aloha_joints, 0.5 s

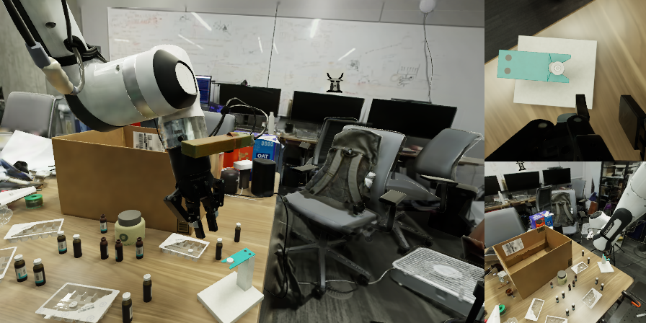R joints 40 12 -53 -142 -20 146 -57, 435 -167 184, -11 -33 -94, -87 49 -7, 26. Camera 27 -302 449, 95 17 -27, 20 -97 9
[0.694, 0.204, -0.930, -2.482, -0.342, 2.543, -0.998, 0.31]

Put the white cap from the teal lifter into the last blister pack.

[0.444, 0.348, -0.759, -2.361, -0.083, 2.528, -1.153, 0.32]
